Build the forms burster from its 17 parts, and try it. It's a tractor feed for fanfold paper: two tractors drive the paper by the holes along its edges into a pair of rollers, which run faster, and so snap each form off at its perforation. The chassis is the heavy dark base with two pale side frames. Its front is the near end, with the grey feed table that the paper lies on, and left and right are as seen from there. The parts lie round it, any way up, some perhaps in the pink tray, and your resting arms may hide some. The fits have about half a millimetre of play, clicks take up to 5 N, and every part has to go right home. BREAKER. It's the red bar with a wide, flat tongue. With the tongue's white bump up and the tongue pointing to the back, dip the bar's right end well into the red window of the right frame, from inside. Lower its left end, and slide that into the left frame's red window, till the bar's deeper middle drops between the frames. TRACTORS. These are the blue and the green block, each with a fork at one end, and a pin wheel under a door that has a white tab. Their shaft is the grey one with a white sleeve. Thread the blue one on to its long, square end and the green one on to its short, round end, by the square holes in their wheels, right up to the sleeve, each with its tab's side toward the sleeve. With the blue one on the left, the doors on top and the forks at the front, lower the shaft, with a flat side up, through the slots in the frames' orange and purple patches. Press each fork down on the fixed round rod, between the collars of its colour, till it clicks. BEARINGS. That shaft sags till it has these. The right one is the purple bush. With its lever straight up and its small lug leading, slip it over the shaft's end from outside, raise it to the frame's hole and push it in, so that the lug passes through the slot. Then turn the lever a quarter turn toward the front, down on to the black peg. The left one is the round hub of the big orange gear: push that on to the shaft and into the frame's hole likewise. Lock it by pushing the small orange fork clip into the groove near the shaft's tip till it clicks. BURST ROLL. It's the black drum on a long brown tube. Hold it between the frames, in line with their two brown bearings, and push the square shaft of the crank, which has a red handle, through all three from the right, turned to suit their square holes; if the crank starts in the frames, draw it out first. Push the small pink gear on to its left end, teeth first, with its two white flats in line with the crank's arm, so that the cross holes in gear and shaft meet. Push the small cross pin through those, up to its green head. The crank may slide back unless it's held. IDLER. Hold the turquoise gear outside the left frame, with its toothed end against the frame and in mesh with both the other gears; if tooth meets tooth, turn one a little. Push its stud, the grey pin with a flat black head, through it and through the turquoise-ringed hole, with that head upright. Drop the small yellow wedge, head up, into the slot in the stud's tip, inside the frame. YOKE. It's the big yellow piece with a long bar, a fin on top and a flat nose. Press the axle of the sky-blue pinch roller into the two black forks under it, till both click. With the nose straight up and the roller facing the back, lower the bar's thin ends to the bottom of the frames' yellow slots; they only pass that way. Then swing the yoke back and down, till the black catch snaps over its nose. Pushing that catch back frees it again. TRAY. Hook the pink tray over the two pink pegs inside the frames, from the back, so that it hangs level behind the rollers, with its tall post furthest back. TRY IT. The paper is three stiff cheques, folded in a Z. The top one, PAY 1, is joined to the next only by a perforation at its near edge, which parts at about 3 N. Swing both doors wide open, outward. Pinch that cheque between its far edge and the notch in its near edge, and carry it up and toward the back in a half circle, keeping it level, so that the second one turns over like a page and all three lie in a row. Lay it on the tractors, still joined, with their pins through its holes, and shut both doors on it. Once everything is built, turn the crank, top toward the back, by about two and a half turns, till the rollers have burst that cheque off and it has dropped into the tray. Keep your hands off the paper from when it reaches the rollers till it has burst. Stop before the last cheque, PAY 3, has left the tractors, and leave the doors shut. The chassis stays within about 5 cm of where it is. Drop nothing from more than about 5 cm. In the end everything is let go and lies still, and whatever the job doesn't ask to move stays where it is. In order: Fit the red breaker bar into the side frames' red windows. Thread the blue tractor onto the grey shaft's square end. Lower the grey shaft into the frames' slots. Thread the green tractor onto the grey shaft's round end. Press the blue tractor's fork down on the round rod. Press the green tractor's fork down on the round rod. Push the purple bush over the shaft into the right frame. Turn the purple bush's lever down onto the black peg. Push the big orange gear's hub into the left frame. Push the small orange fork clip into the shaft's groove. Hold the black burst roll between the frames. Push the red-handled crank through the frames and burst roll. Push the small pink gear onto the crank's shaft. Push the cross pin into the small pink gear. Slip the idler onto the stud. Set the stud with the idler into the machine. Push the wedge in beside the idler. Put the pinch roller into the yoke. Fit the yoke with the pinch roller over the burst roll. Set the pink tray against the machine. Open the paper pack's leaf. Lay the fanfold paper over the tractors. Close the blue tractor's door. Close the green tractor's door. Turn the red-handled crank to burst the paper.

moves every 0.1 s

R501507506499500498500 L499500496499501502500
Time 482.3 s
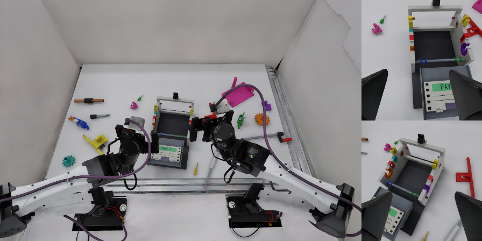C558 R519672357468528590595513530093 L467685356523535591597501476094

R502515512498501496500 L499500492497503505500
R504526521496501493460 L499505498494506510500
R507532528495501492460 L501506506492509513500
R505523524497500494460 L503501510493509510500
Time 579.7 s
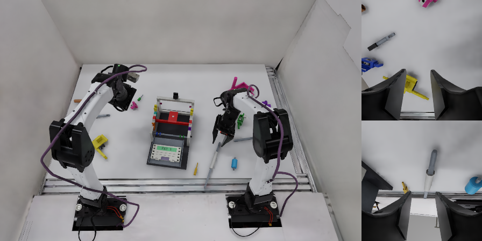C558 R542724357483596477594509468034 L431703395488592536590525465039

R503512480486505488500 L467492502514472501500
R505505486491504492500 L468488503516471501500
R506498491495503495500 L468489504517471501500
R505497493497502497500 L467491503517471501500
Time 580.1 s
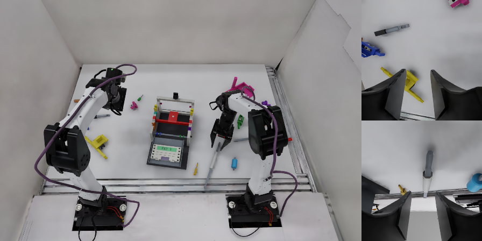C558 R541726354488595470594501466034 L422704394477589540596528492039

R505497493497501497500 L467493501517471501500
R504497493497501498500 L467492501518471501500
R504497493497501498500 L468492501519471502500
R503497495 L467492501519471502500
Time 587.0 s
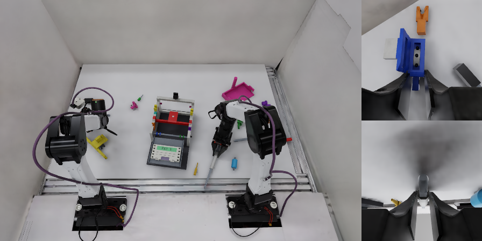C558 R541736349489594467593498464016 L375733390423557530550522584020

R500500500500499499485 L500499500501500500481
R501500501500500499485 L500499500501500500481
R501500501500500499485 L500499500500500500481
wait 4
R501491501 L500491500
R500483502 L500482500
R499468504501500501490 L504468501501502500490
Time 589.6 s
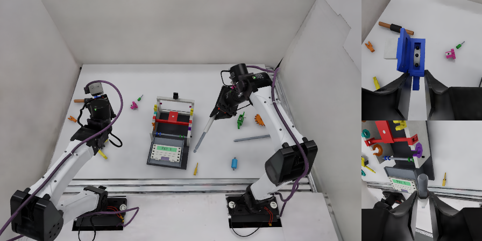C558 R532681370464589527586543472015 L420682385469541586595506531020

R474479547526506510490 L516508492497509502490
R471481547525507511490 L515508494498507502490
R470483549525507512490 L514508496498505501490
R468483550524508512490 L514510498497503501490
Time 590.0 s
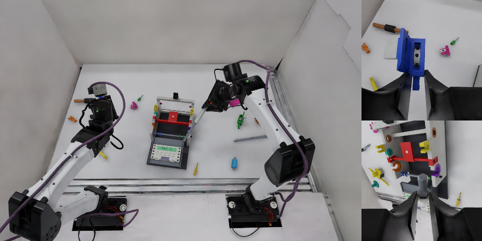C558 R524681380461582542582552475016 L424682384474540588596506526020

R465483551524508513490 L513510499497502501490
R462484551524509515490 L511510500497500501490
R463487549523509515490 L510509501
R461486546523509517490 L507507501
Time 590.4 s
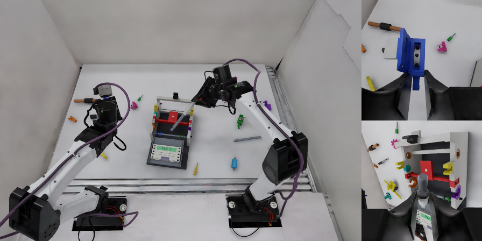C558 R514683389457572555575562478016 L427684384475542587597508523020

R459482546524509519490 L504504501
R463479541523508518490 L502501501
R460476538523508521490
R458473535524509524490 L502501501
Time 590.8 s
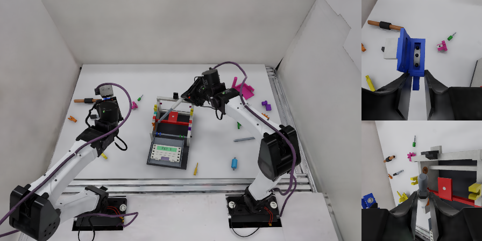C558 R502686397453560565566572481015 L427684384474542587597509524020

R467472529521508521490 L502500501
R466469524521507523490
R466464521522508526490 L501498500
R464462515523508530490 L500498500
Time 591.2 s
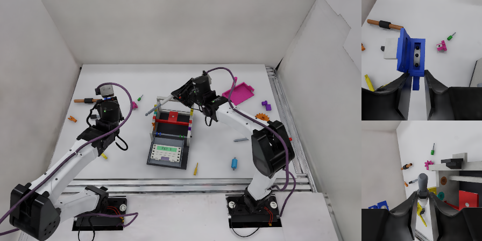C558 R492687402450545574554583486016 L428684384474542587596508525020

R463463510522507532490
R466460503521506534490
R472454500522506536490
R479451494521506537490
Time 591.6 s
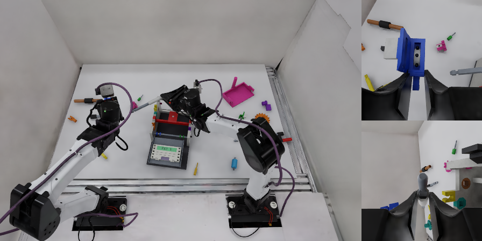C558 R480690400445527579535594492016 L428684384474542587596508525020

R484450491520505537490
R492450493518504531490
R498456495516503526490
R504462497514503521490
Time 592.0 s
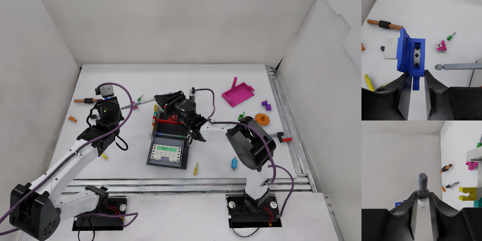C558 R474688398443510581515599499016 L428684384474542587596508525020

R505470496512502517490
R506476497511502514490
R505478496510502513490
R504478495510501512490
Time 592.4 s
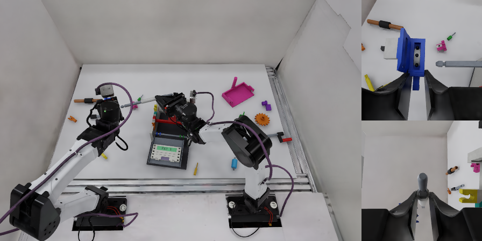C558 R475689398444504582509600501016 L428684384474542587596508525020

R504478494510501512490
R504478494510501512490
R505476496509501511490
R505474496509501510490
